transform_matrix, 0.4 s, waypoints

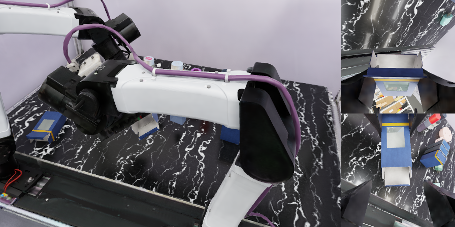R 131 -40 235, 85 23 -47, 48 -72 51, 86. L 254 6 176, 10 -50 -86, 49 -73 48, 62. Camera -305 -324 651, 72 31 -63, 40 -92 0
right matrix: 0.224 0.475 0.851 0.131 0.655 -0.720 0.230 -0.040 0.722 0.506 -0.472 0.235; gripper: 0.086
left matrix: 0.864 0.493 0.101 0.254 0.473 -0.727 -0.498 0.006 -0.172 0.478 -0.861 0.176; gripper: 0.062

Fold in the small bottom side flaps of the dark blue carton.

right matrix: 0.207 0.506 0.837 0.165 0.650 -0.711 0.269 -0.019 0.731 0.488 -0.476 0.219
left gripper: 0.057
